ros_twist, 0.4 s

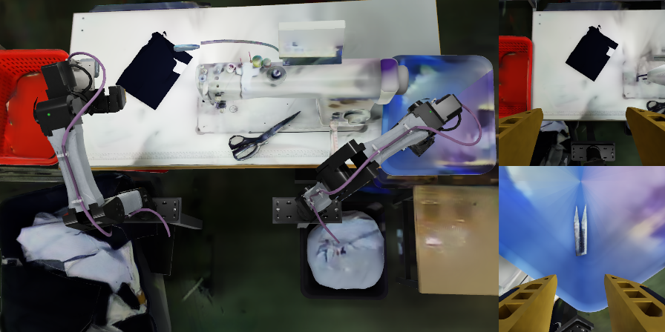R 194 -539 426, 6 -10 -99, -73 -68 2, 52. L 274 294 625, 48 1 -88, 2 -100 -1, 93. Camera -122 -200 1679, 19 9 -98, 1 -100 -9

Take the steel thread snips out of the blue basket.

right_twist: {linear: {x: 0.014, y: -0.011, z: -0.050}, angular: {x: 0.00, y: -0.01, z: 0.00}}
right_gripper: {position: 0.051}
left_twist: {linear: {x: 0.000, y: 0.000, z: 0.000}, angular: {x: 0.00, y: 0.00, z: 0.00}}
left_gripper: {position: 0.093}
